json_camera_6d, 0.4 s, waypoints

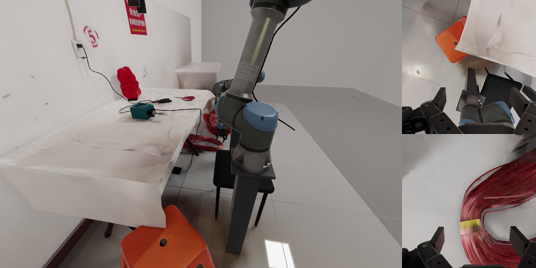R 228 88 1883, -25 95 20, -77 -32 55, 87. L -141 -280 355, 1 86 52, -15 -51 85, 87. Camera 1159, 0 -86 -52
{"right": {"position": [0.228, 0.088, 1.883], "rotation": [-0.581, 0.020, -0.813, -0.774, -0.322, 0.545], "gripper": 0.087}, "left": {"position": [-0.141, -0.280, 0.355], "rotation": [-0.988, 0.085, -0.128, -0.153, -0.510, 0.846], "gripper": 0.087}}

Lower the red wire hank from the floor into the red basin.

{"right": {"position": [0.222, 0.147, 1.907], "rotation": [-0.541, -0.050, -0.839, -0.786, -0.324, 0.526], "gripper": 0.087}, "left": {"position": [-0.141, -0.280, 0.355], "rotation": [-0.988, 0.085, -0.128, -0.153, -0.510, 0.846], "gripper": 0.087}}
